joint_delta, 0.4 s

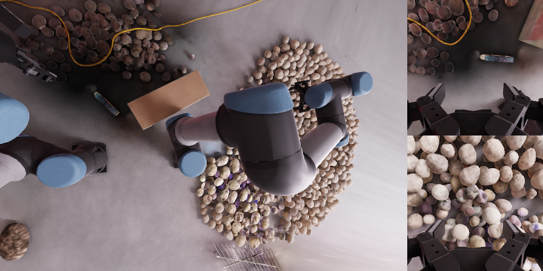R joints -253 -74 97 -113 -90 4, 296 -745 177, 0 0 -100, -97 -23 0, 84. L joints -205 -117 116 -89 -91 16, 324 226 309, 0 -1 -100, -66 -75 1, 85. Camera 153 -123 854, -5 -23 -97, 0 -97 23

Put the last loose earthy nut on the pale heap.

R478359559581500478501 L500500500500500500501
